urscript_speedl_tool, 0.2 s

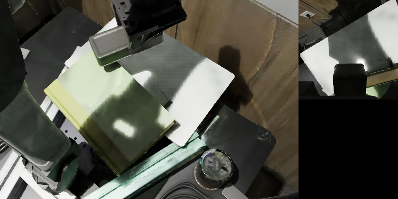R -37 442 353, 6 99 9, 40 6 -91, 42. Camera 586, 1 89 46, 100 -1 0

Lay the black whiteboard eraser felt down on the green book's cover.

speedl(in_tool([-0.086, 0.106, -0.017, 0.09, 0.11, 0.00]), a=5)
rq_move(123)
